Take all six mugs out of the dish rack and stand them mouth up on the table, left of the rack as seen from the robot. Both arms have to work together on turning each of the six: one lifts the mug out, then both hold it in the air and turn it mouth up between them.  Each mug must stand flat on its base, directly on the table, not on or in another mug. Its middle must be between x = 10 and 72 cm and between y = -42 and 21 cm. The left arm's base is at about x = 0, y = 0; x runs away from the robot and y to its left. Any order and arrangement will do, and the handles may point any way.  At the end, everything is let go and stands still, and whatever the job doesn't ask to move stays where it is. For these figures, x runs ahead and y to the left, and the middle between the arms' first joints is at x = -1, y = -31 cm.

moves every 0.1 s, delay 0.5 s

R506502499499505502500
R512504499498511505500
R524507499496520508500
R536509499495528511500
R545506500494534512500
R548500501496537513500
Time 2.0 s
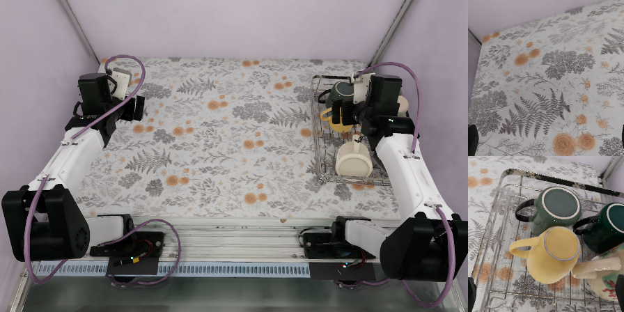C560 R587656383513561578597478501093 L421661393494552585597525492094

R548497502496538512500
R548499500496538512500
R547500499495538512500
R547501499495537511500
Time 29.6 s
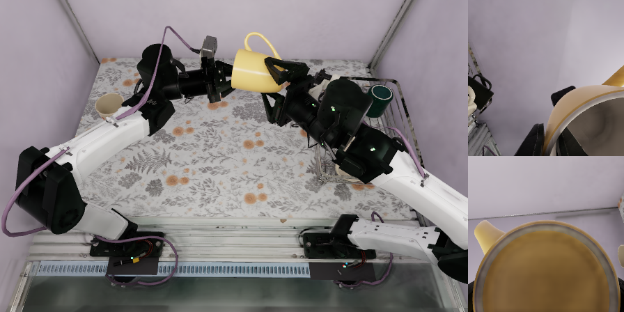C560 R517607359439496579488599495074 L511613367598500517506406468009

R499507490506496533490 L483504486506498537491
R495513493504496522490 L488500490506498527491
R491517496502497513490 L493495493506499519491
R489518498499497504520 L496492495505500509491
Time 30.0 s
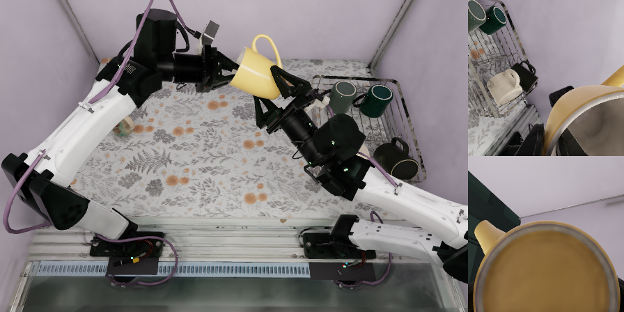C560 R516607356445465576452587505074 L508610365592534521540418459009

R488519500498498497520 L499489497505501502491
R492522496497498493519 L499490498504502498491
R495527495496500491500 L500489497505503497491
R497542489494500485500 L494493496506505498491
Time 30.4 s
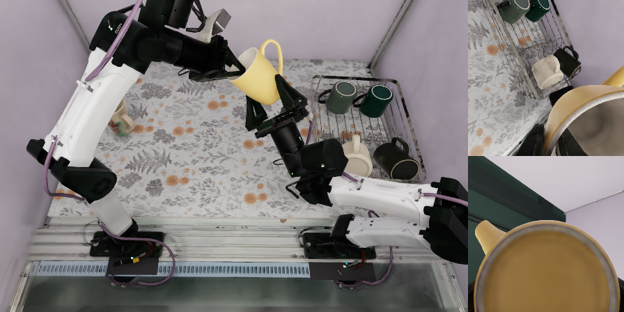C560 R516609355457446572429569509074 L507608363577558525563436456009

R502549483494501481500 L488498496508506500491
R508556493494506471500 L468513495508507505491
R511561506493510462500 L450520494510508507491
R517562525492516453500 L428528494512508510491
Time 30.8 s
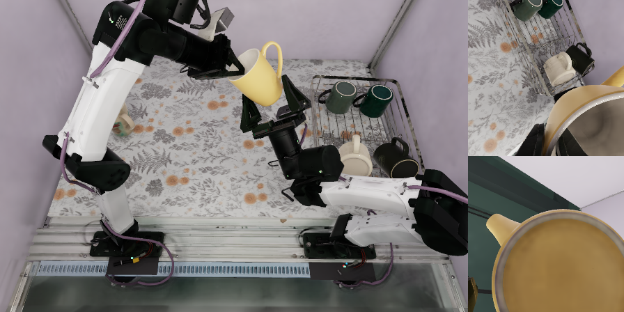C560 R516609353460443571424565509092 L506608364574562526566439456009

R527559538492521450500 L414537491512509514491
R528563544490522447500 L414542490511511515491
R522570545486519444500 L418547490509513516491
R521571546482517444500 L421551493508513516491
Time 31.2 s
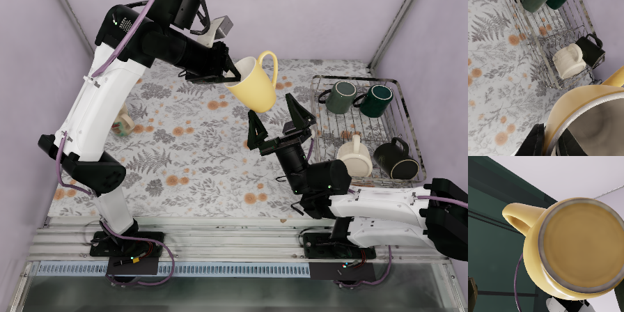C560 R520618348453450573433573508092 L501615365570567525569444454009

R525563544481515446500 L422553494507513516491
R530555543480515449500 L422553495507512517491
R533554541479514450500 L421552496508512518491
R536557541475513451500 L419553499509511519491
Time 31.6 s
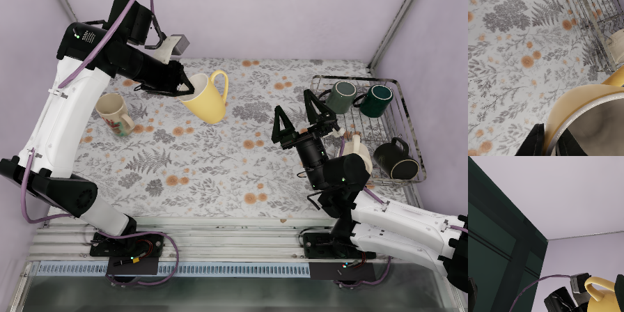C560 R536624358464464586461589521092 L470630367555577531579462452009

R538559542472513452500 L416553503509510520491
R541561541468512454500 L416554504509508521491
R543560539466512456500 L416554505508507521491
R546560536463511458500 L426556505505506517491
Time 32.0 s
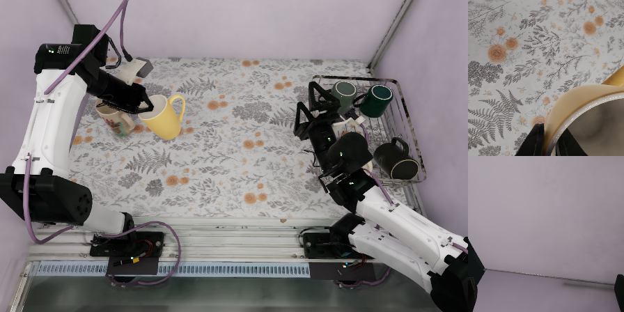C560 R548632372476485596502599516092 L442648367541586530584477450009

R548557534462510460500 L434556504503504514491
R551559533458509462500 L457550502502504509491
R555561530455510464500 L475544499501503505491
R557561526452509467500 L492533497501503501491
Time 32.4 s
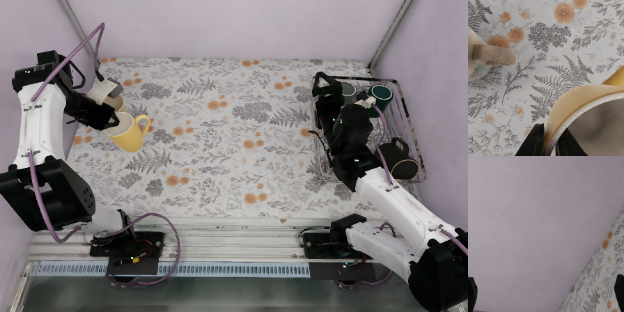C560 R562642387495512599540591491092 L414664368524591535586497450009

R558561522449508469500 L501526496
R558558520449507474500 L504523495
R557555519449507477500 L506523495500502497491
R547551513457506483500 L506522494499502497492
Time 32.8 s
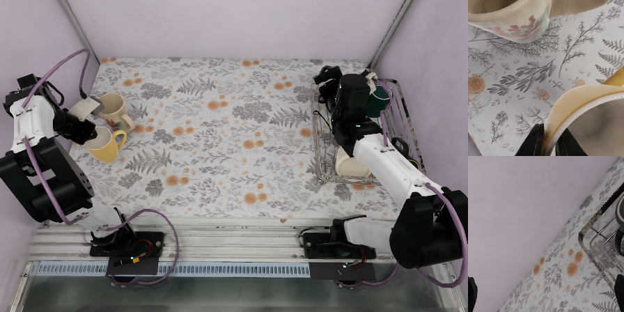C560 R576651402515537592563568462092 L396681369513593535587507450009

R536549507463504487500 L506522494499501497491
R522545493471502492500 L508521492498501496491
R514539487478501495500 L509520490498501496491
R510529481482501497500 L509515491498501496491
